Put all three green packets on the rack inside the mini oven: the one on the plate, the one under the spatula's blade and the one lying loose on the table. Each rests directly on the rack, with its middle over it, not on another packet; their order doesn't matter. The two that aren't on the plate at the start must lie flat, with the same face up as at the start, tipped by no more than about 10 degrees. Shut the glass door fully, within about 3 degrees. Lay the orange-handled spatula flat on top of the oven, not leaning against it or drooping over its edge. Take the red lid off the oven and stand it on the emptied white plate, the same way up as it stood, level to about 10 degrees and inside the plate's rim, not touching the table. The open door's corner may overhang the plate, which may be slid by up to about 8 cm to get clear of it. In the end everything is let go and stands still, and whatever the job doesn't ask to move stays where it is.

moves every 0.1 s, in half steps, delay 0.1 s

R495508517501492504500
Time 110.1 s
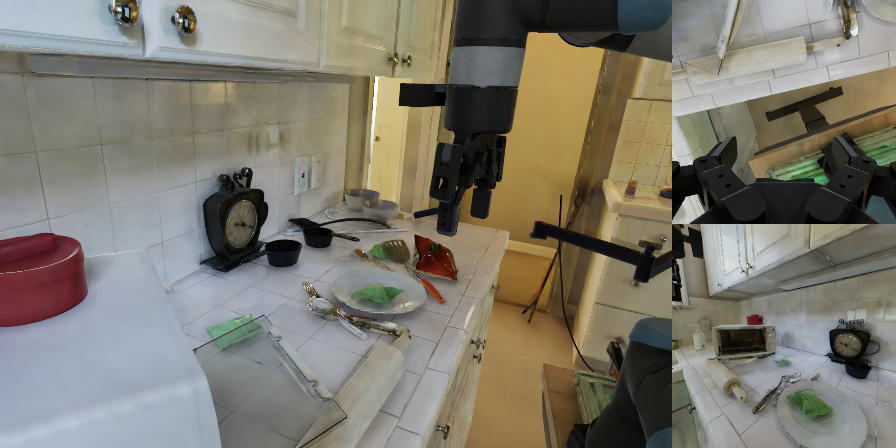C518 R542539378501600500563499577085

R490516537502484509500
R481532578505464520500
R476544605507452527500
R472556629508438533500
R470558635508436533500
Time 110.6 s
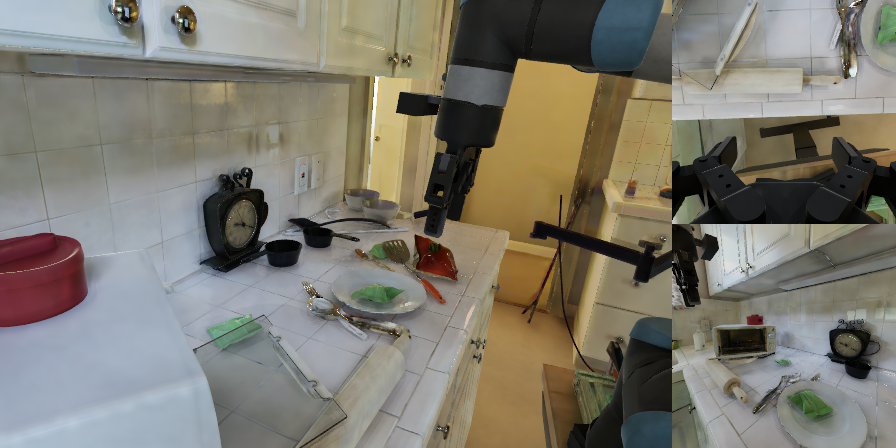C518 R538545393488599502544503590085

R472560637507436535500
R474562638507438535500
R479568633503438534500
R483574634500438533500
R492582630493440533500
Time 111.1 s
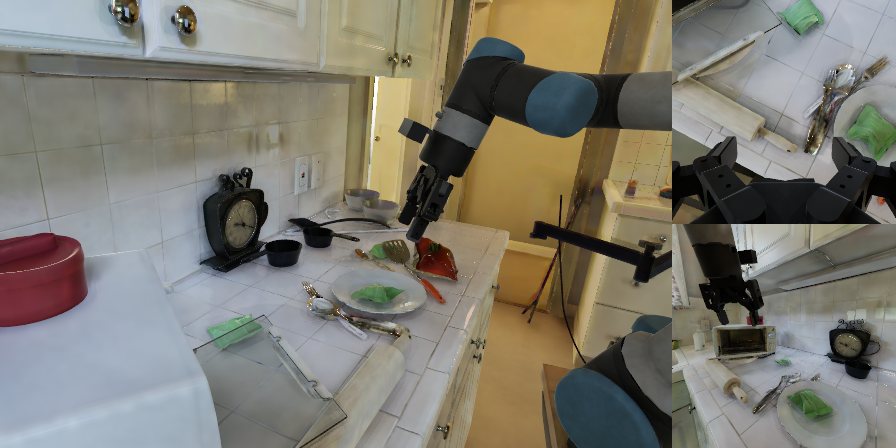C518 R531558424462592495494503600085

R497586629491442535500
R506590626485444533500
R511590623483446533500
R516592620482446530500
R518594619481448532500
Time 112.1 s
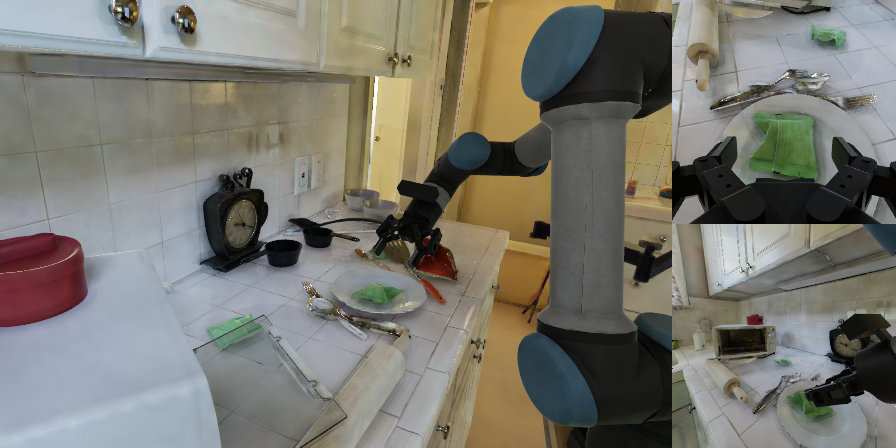C518 R535592474449563442425500566085

R502512507
R501504496
R501504496
R501504496
R501504498
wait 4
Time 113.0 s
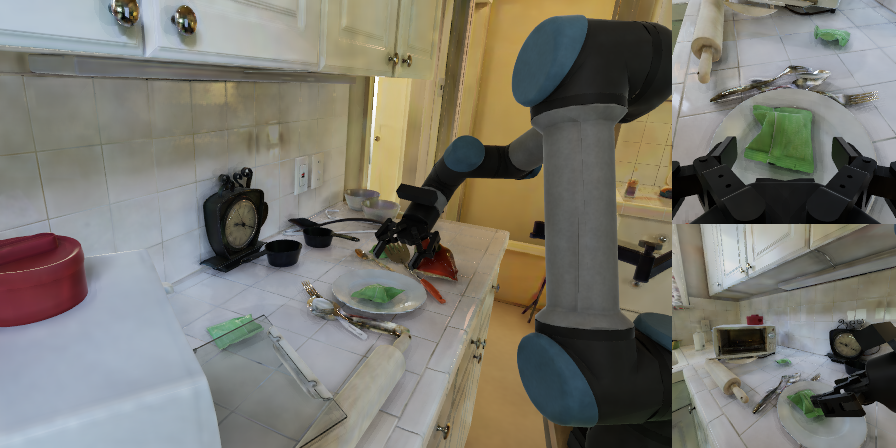C518 R535594476450561439423500564085

R497514495502502499500
R494528490505504495500
R488546482508506494500
R484552481508506494500
R484546481507504496500
R485534486505502497500
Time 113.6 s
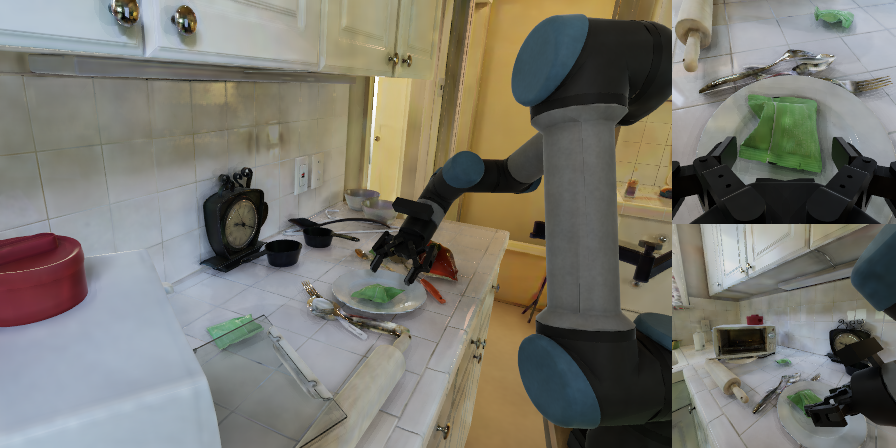C518 R534603473450565443425501566085

R489524489
R488522491
R493514494
R495506497
hold
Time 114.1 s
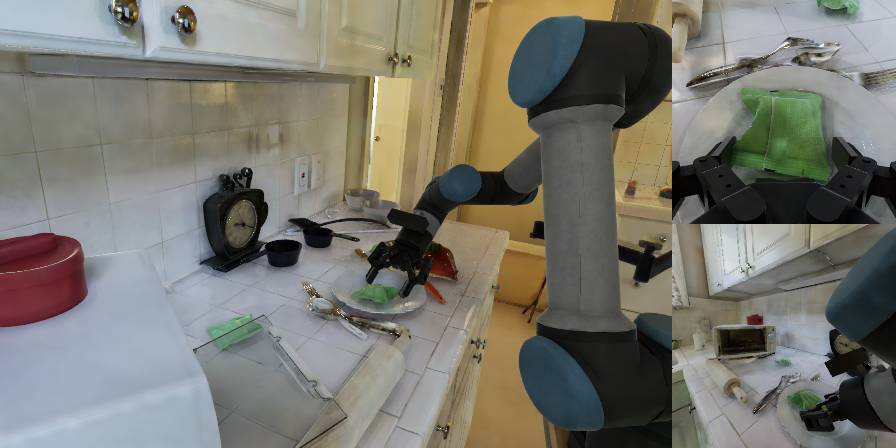C518 R531608470451567444425500566085

hold
hold
R498498499500500500460
R498498499500500500460
R498498499500500500460
R500498500502500501460
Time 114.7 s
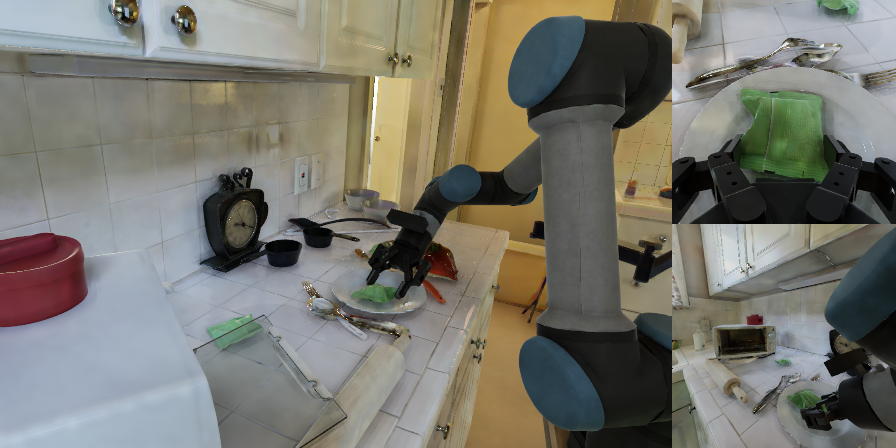C518 R531608470451567444425500566062

R500496500502500501460
R500496500500500500460
R499478502500500500460
R501462502
R494442490
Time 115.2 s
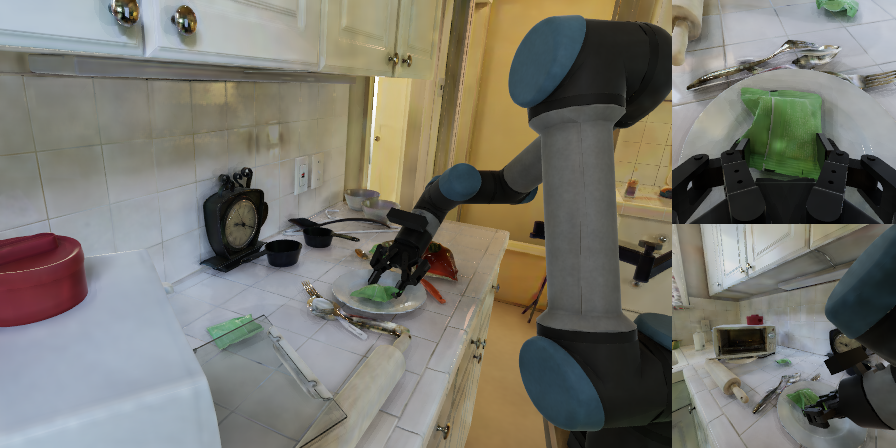C518 R531607470451567444425501567055

R487432478499502502490
R465440443499506504490
R448456416497510505490
R431470386497512505490
R425470379494512507490
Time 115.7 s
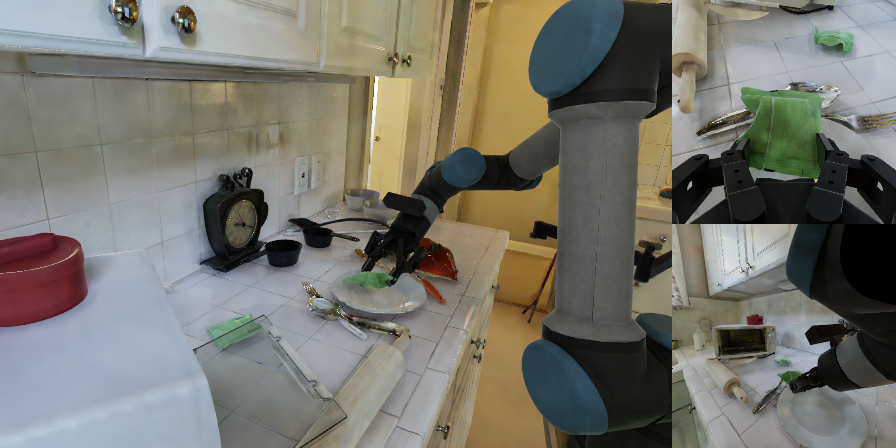C518 R524596459447564445428500569055

R422470372496512507490
R422470372496512507490
R422472372496512507490
R422472374494512507490
R422472372494512507490
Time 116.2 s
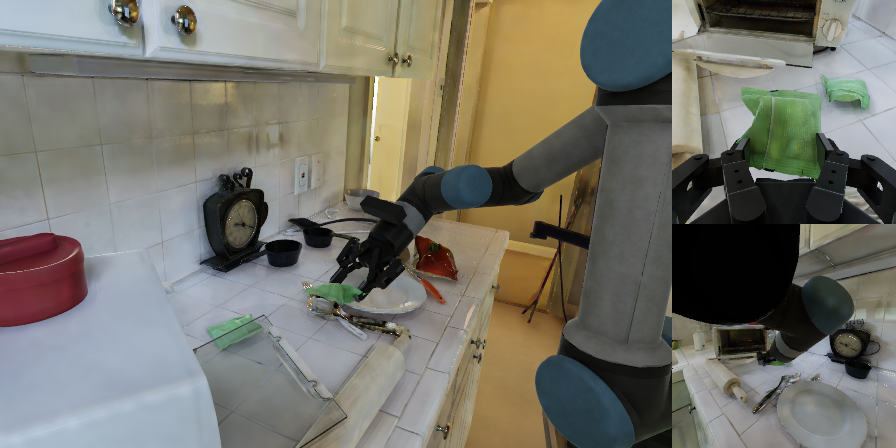C518 R507590431439559448435500576055

R422472372496512507490
R423474370496512507490
R422476372496512507490
R424480372496512507490
R424484372496510507490
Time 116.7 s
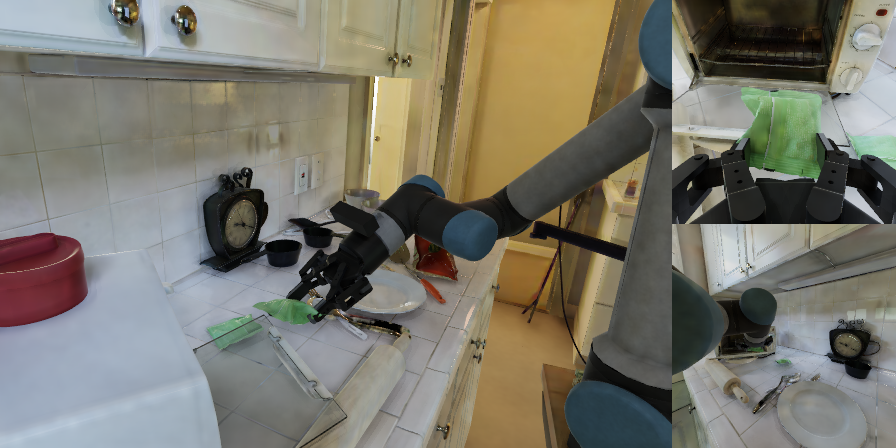C518 R489584402431554452443499582055

R433490385495508505490
R442494400495508503490
R458498431498506501490
R471500453
R487502480
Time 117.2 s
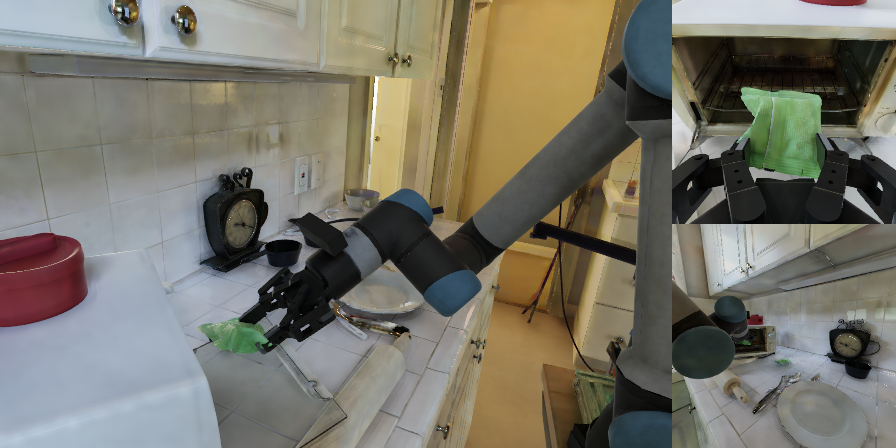C518 R476581380426550455448499585055

R494504492
R498504501
R499504502
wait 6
R482506489
R464510478
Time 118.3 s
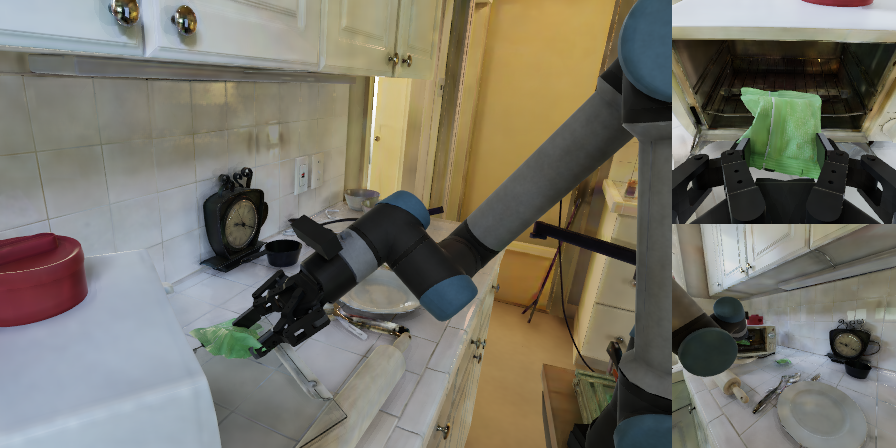C518 R474582378426550455448499585055

R434518460
R416522451
R402526441
R402526441498502499490
R413522446
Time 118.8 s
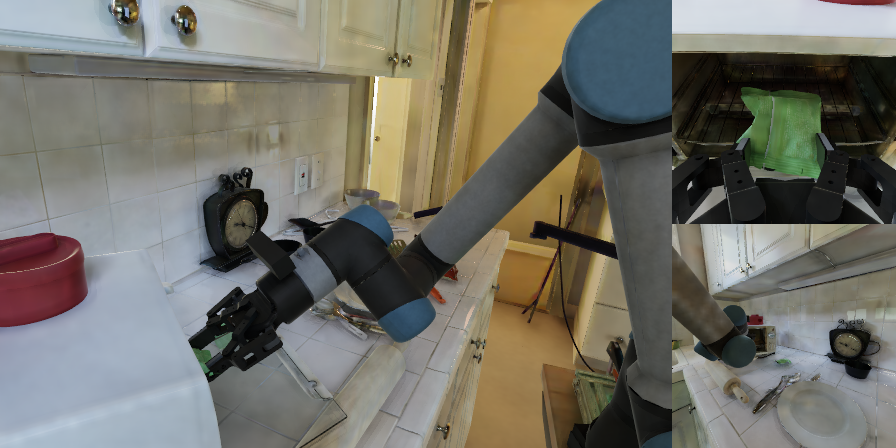C518 R458586368426550455448499585055

R424520451
R442516462
R452514469
R464510478
R468508479
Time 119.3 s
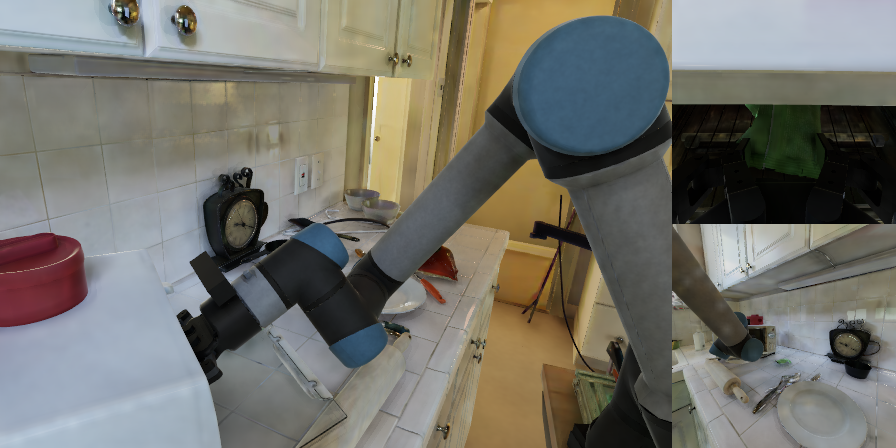C518 R443590359426550456449500586055

R481504487
R491502494
hold
hold
R501500498500500500517
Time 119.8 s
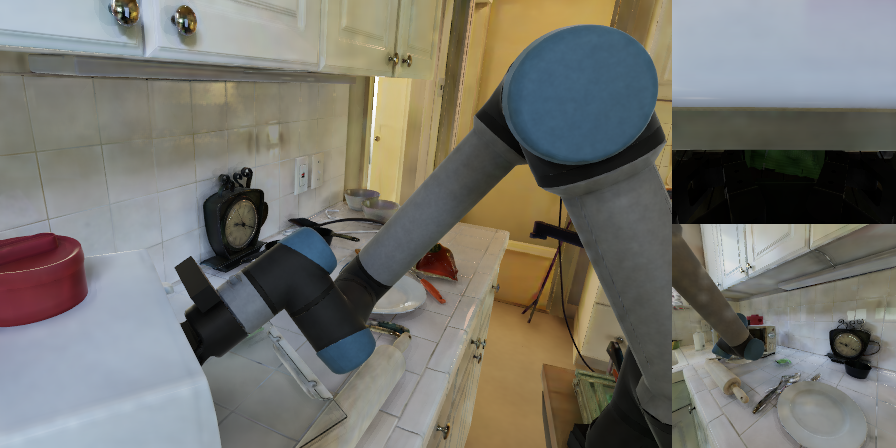C518 R440591357426550456449500586055

R501498498500500500517
R501498498500500500517
R500498500500500500513
R516494508
R532490519
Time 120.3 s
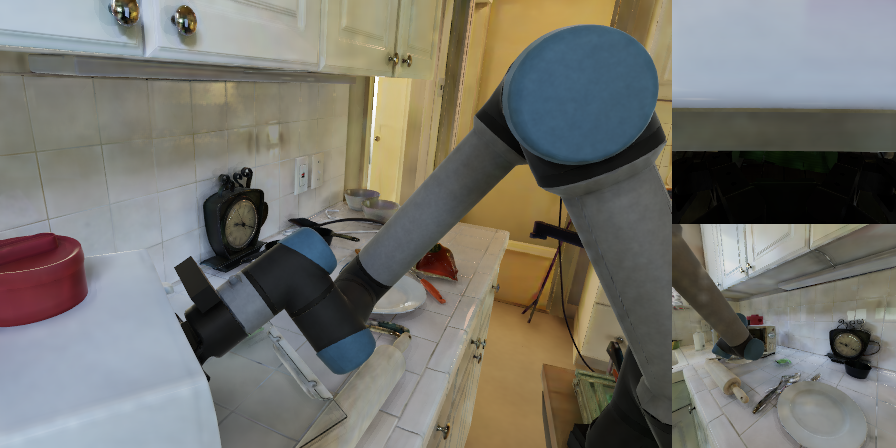C518 R440591357426550456449500586071

R564474540
R582458551
R596436561
R595426563499498502500
R562402554498492506500
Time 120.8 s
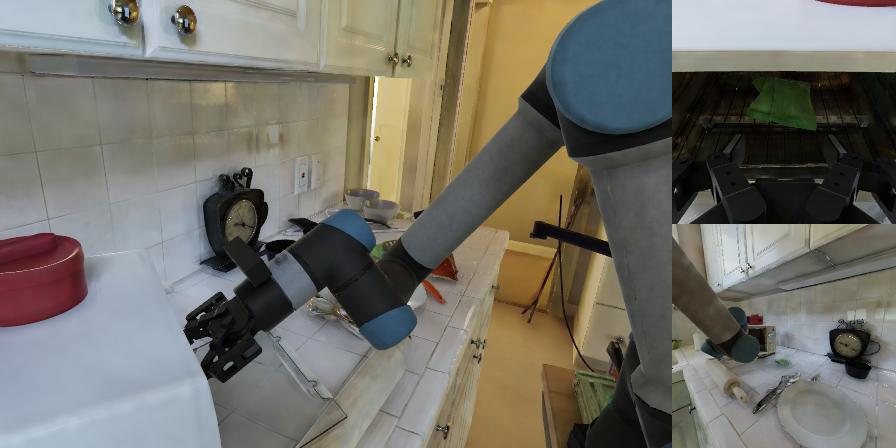C518 R456585367426550455449501586071

R532388544498488508500
R482368528495482509500
R460358525495480509500
R422362514495476511500
R404376510495476511500
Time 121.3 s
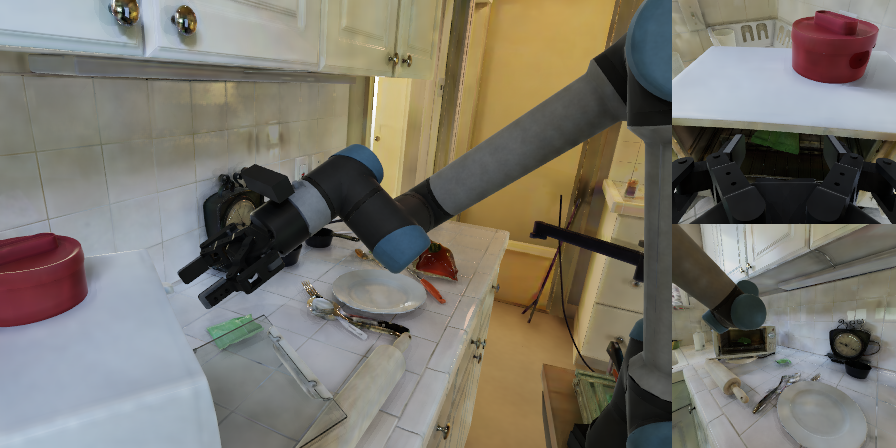C518 R457560375430545445439501579071

R382398502493476511500
R375414496491476510500
R382434491492478508500
R396444493494480509500
R429462496495488505500
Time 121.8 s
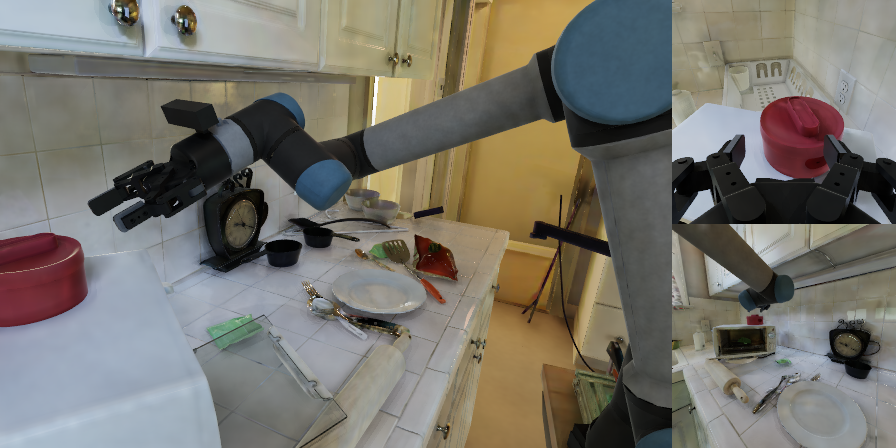C518 R431539375438537431426500567071

R449472497497490503500
R478490498
R490496499
hold
hold
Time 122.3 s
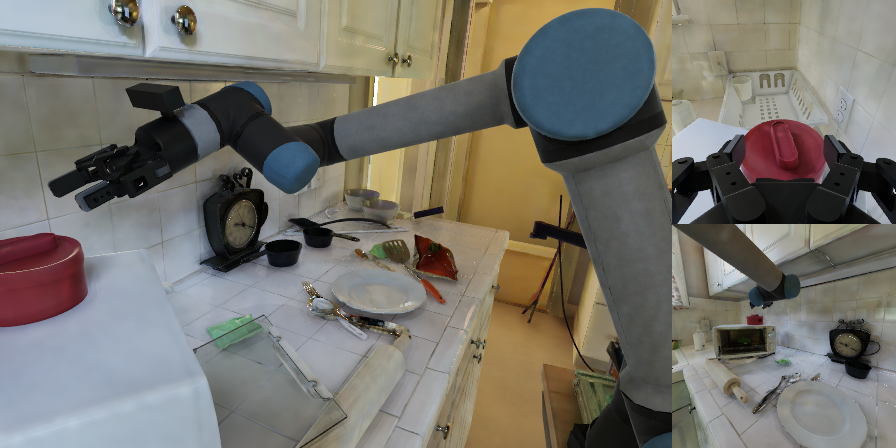C518 R423535375441534427422500562071

hold
R491512487500498500483
R480524474500496500483
R468538458500494500483
R463542451500492500500
R466538456
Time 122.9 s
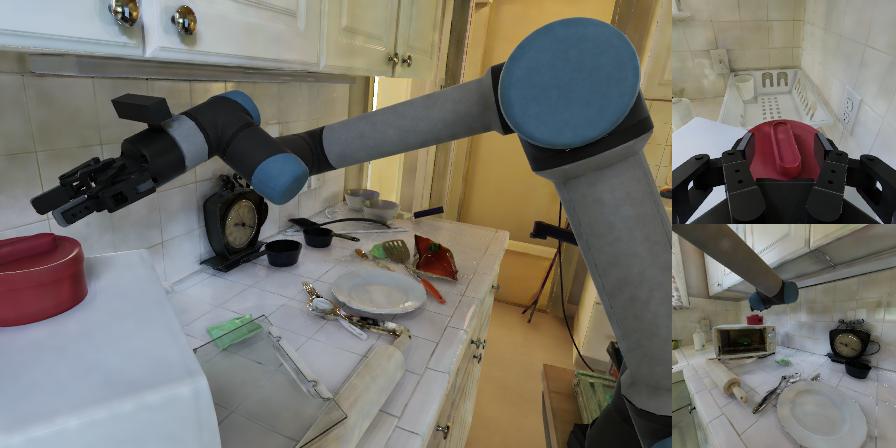C518 R419539370443534425420500560054

R472530464
R480524474
R481520476
R489512487
R495504495
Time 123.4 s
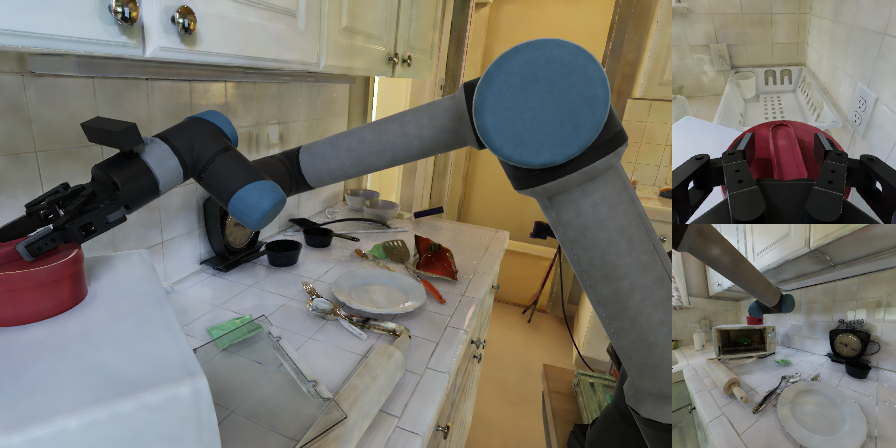C518 R414545363445534424419500559054

hold
hold
R500498500500500500460
R498498499500500500460
R498498499500500500460
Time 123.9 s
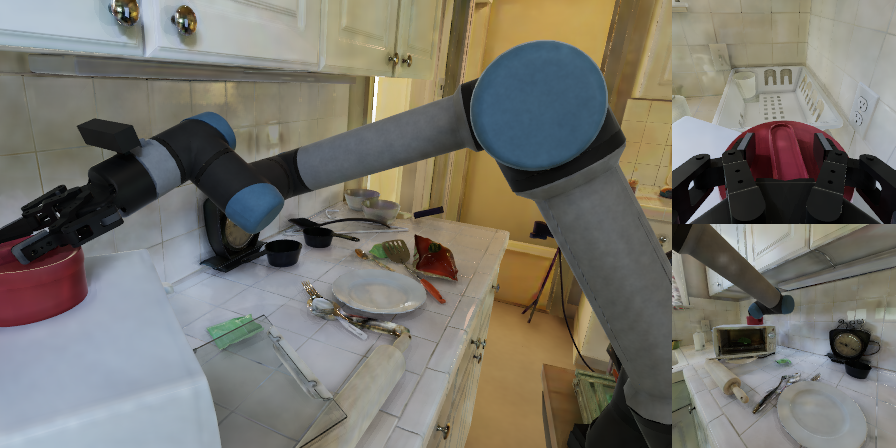C518 R413546362445534424419500559046

R498498499500500500462
R505484503500500500477
R511468507500500500479
R532458519500500500479
R549458527499500502479
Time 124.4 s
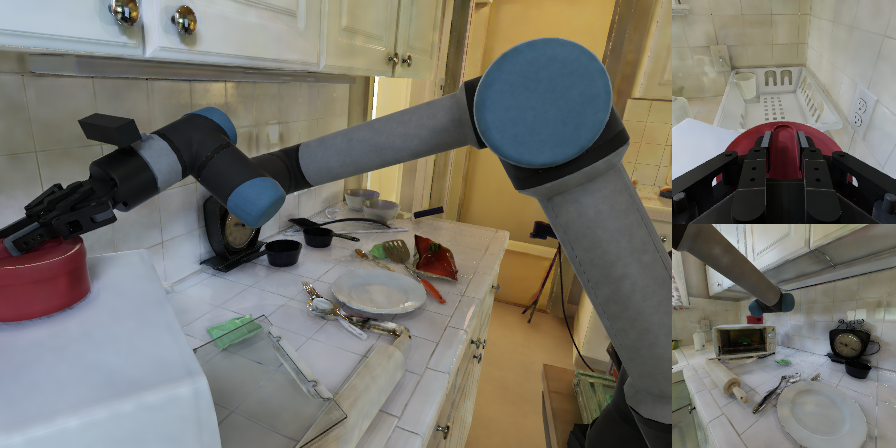C518 R414544363445534424419501559021

R581468553499508502490
R599476570501516502490
R613486590501534502490
R609490597501546502490
R607498605499556502490
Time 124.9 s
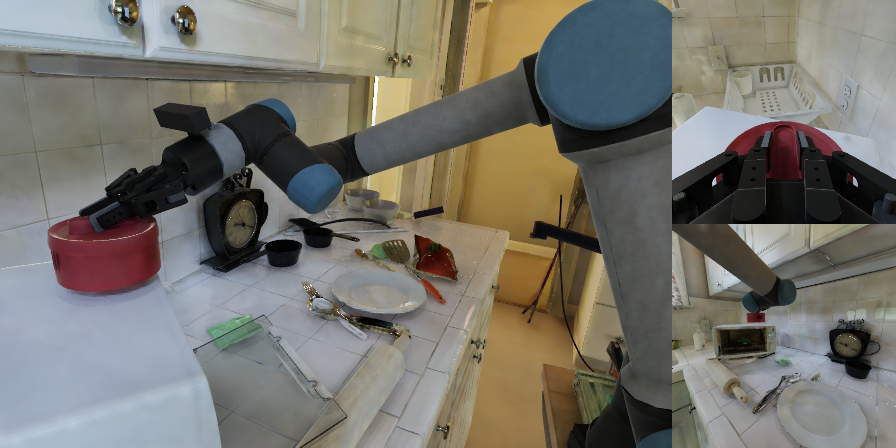C518 R433541377436534432427501569021

R606502607501558502490
R604510606501562502490
R602516608502566501490
R602522608500570500490
R601524610501570502490
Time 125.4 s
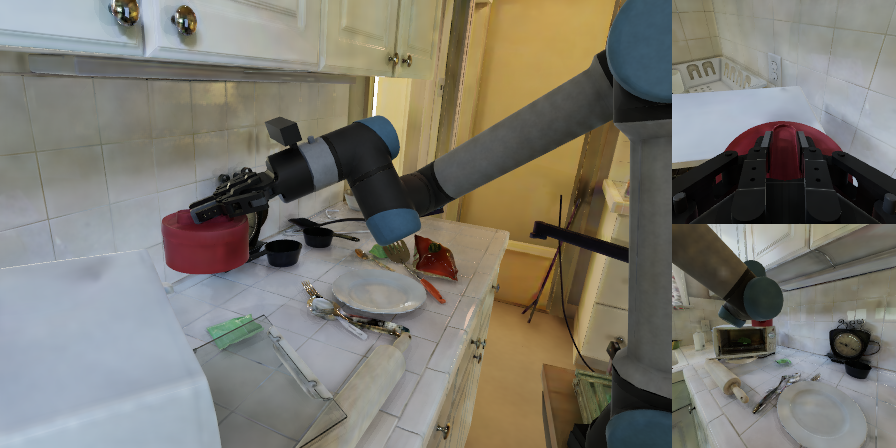C518 R456545401411535469468501595021

R602526608501570502490
R600528607501570502490
R602528608500570500490
R602530608501568502490
R602532606502562501490
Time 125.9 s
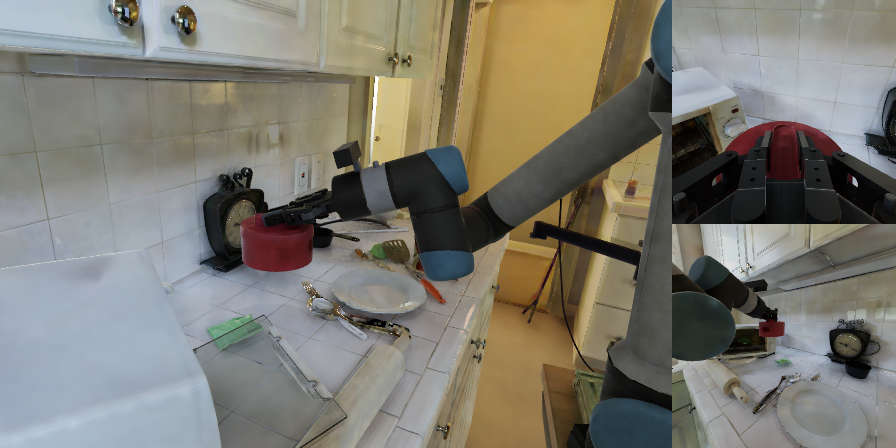C518 R478554426409535521522500598021

R603536604501558502490
R601544601500550500490
R602548600501544502490
R600556597502532501490
R599560595500528500490
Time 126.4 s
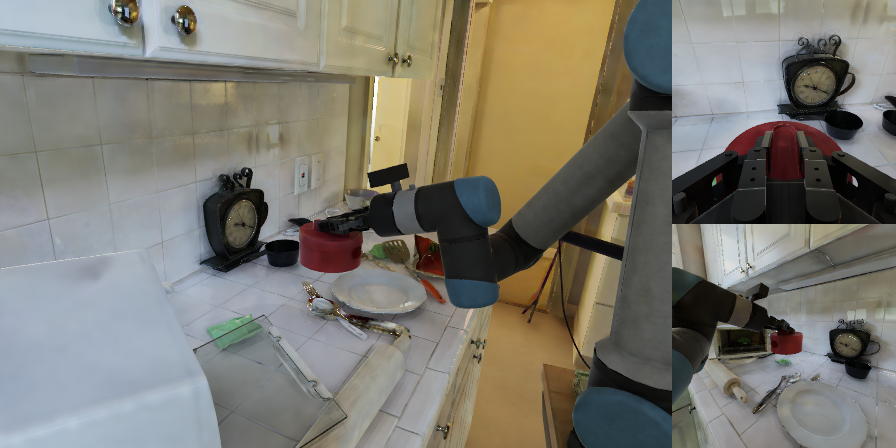C518 R501564449424534556559500581021

R596566592500518500490
R594570589500514500490
R583564578500508500490
R571554567500508500490
R550536544
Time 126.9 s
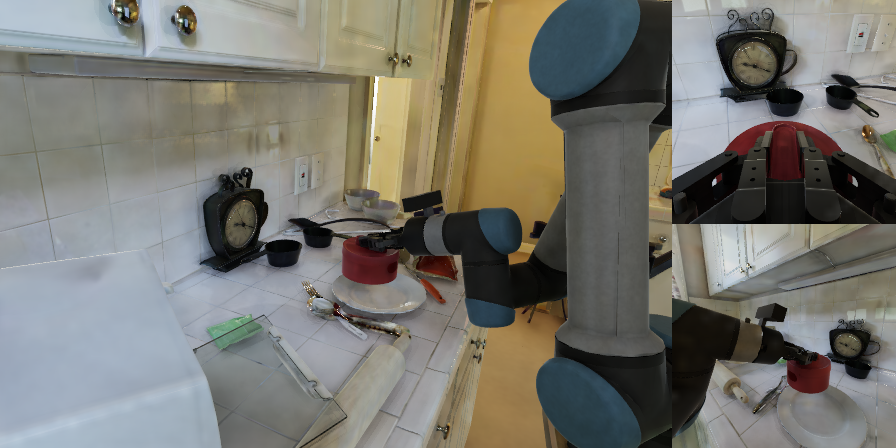C518 R522578469432534565569500572021

R537528533
R517512515
R507506506
hold
hold
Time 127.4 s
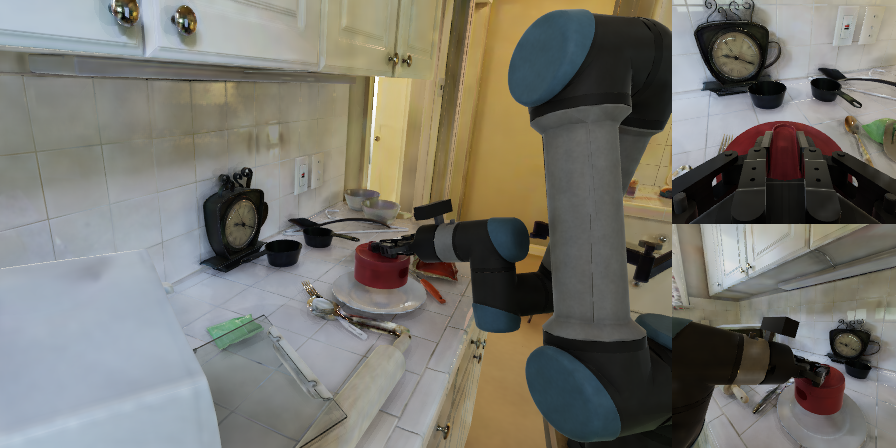C518 R528583474433534566570500571021

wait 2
R500516500
R501532502
R501546502
R501546502
R499540502
R499532502
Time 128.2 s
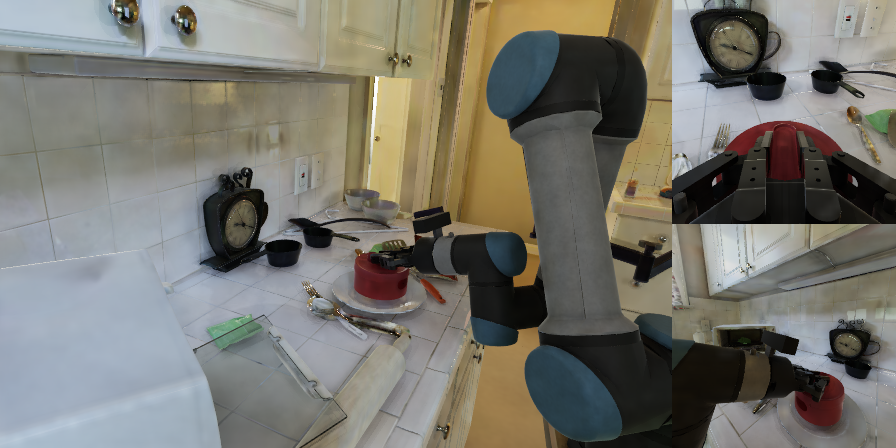C518 R528590474433534566570500571021

R499516502
R500506500
hold
hold
R499498502500502500529
